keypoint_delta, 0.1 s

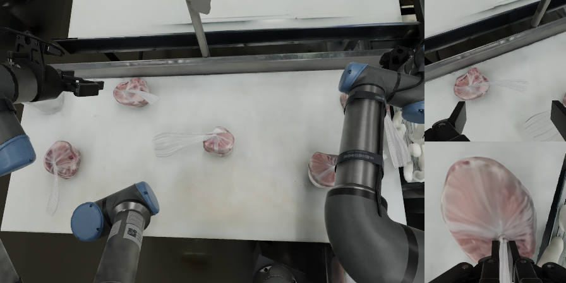R 440 892 327, 0 100 0, 99 0 16, 12. L -401 587 311, 20 87 45, 92 -1 -38, 87. Camera 1004, -13 97 23, 99 13 0

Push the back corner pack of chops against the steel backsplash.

R498497502512500501489500498
